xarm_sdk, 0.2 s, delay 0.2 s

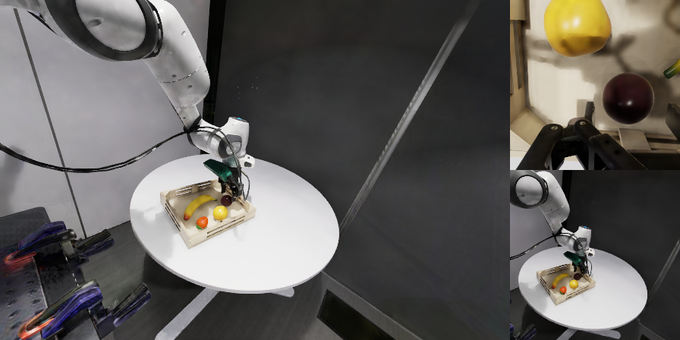R 704 -9 56, 2 -1 -100, 13 99 0, 72. Camera 194 -429 532, 77 47 -44, 59 -78 20
arm.set_servo_cartesian([704.5, -9.4, 56.3, -179.7, 1.0, 172.4])
arm.set_gripper_position(693)

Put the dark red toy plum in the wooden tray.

arm.set_servo_cartesian([695.6, -7.0, 146.8, -180.0, -0.2, 172.2])
arm.set_gripper_position(847)
